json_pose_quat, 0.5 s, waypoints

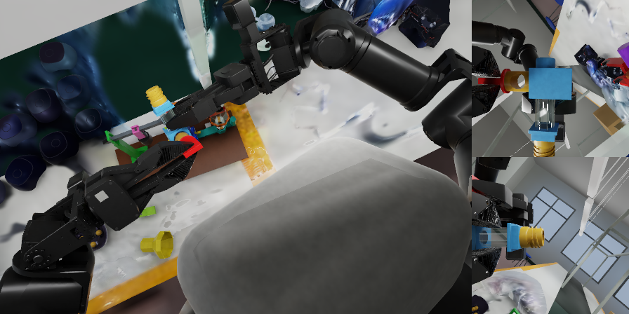R 343 83 351, -25 97 8, 60 22 -77, 24. L 275 67 384, 25 -97 -6, 76 16 64, 8. Camera 145 34 873, 19 -7 -98, -34 -94 0
{"right": {"position": [0.343, 0.083, 0.351], "rotation": [0.717, -0.605, -0.308, -0.161], "gripper": 0.024}, "left": {"position": [0.275, 0.067, 0.384], "rotation": [0.651, 0.615, 0.392, -0.210], "gripper": 0.008}}

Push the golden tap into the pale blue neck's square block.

{"right": {"position": [0.342, 0.084, 0.352], "rotation": [0.718, -0.603, -0.308, -0.161], "gripper": 0.000}, "left": {"position": [0.277, 0.067, 0.381], "rotation": [0.649, 0.615, 0.395, -0.210], "gripper": 0.000}}
